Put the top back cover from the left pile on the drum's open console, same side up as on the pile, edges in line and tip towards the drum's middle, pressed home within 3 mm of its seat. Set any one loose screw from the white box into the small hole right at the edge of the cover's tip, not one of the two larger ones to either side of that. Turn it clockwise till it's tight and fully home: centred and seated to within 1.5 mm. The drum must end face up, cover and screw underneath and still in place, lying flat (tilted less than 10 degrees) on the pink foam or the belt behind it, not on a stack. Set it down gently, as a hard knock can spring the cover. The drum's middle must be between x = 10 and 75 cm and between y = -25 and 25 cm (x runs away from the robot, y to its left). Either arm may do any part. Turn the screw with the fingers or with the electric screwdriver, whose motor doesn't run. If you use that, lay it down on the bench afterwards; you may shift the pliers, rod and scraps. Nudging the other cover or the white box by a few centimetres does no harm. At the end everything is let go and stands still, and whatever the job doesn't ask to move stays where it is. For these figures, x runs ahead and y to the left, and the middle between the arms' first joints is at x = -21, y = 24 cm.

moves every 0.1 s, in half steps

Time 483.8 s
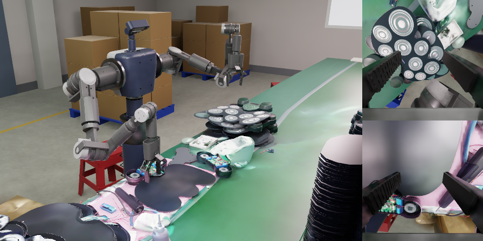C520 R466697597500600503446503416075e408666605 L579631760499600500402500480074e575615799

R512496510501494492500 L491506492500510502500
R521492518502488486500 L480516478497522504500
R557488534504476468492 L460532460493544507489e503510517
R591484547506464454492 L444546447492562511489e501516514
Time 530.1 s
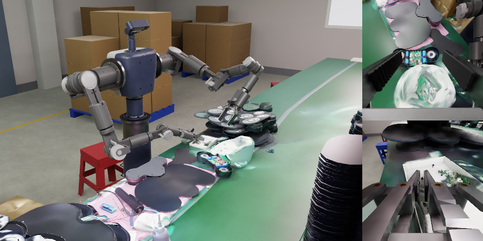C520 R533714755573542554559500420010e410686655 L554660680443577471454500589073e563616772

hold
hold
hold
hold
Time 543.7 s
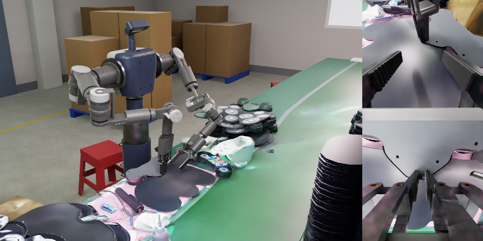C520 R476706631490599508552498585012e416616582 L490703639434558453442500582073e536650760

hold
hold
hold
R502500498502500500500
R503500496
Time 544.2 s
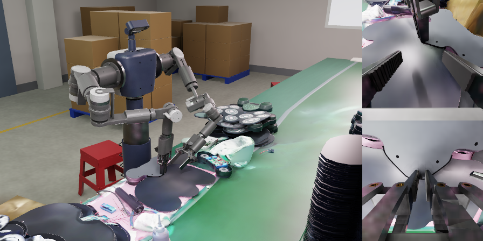C520 R477706631490599509552498585012e416616582 L490703639434558453442500582073e536650760

R503500494502500502500
R503500496
hold
R500500500502500500496
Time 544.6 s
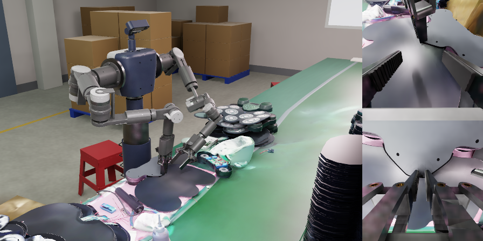C520 R477706630489599509552498585011e416616582 L490703639434558453442500582073e536650760

hold
hold
hold
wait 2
R500500500500500500495
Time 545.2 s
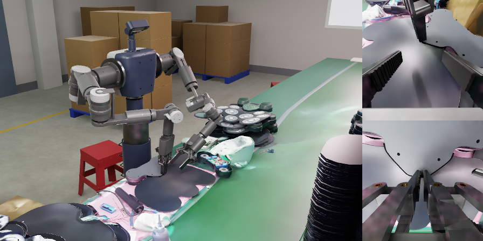C520 R477706630489599509552498585005e416616582 L490703639434558453442500582073e536650760

R500500498500500500495
hold
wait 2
R500500500493544505509
R500500500488588508500
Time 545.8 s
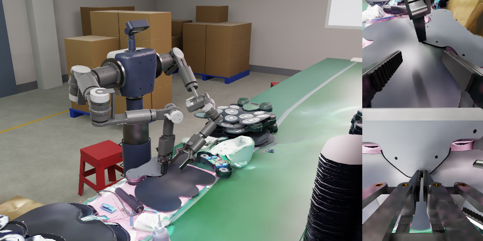C520 R477706630489599509571501570005e416616582 L490703639434558453442500582073e536650760

R502500500488598508500
R500500500490598508500e497526504
R500500500488598508500e495530505
R499504504490598508500
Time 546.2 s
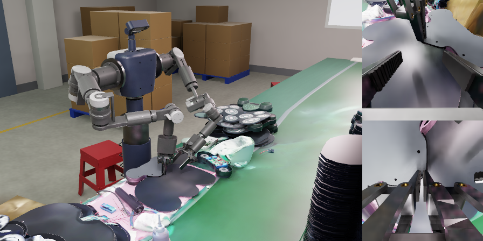C520 R477706630489599509599511501005e416620583 L490703639434558453442500582073e536650760

R500502502490598508500
R500500500488598510500
R500500500488598510500
R502500502488600508500e497530508
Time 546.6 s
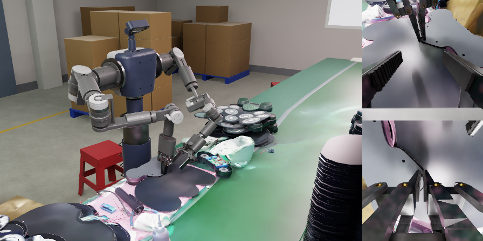C520 R477706630489599509571514431005e416622583 L490703639434558453442500582073e536650760

R500500502493556505500e495526505
R497504504500510500500
hold
hold
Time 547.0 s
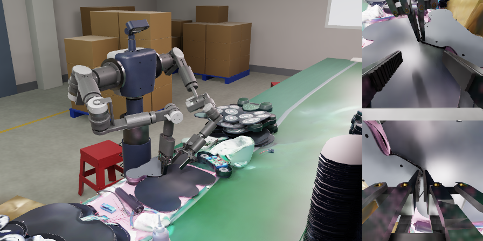C520 R477706629489599509560514421005e415625584 L490703639434558453442500582073e536650760

hold
hold
R500502500500500500514
R500502500500500500506
hold
